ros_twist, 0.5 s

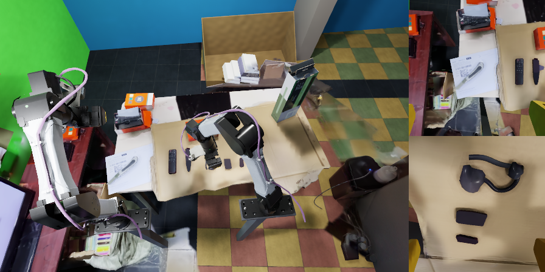R 277 -98 131, 0 -20 -98, 98 18 -3, 92. L 269 330 511, 48 3 -88, 2 -100 -2, 93. Camera -195 -36 1136, 50 -3 -86, -9 -100 -2

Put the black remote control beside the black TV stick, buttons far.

right_twist: {linear: {x: -0.002, y: -0.116, z: 0.017}, angular: {x: 0.10, y: -0.02, z: -0.70}}
right_gripper: {position: 0.093}
left_twist: {linear: {x: 0.000, y: 0.000, z: 0.000}, angular: {x: 0.00, y: 0.00, z: 0.00}}
left_gripper: {position: 0.093}
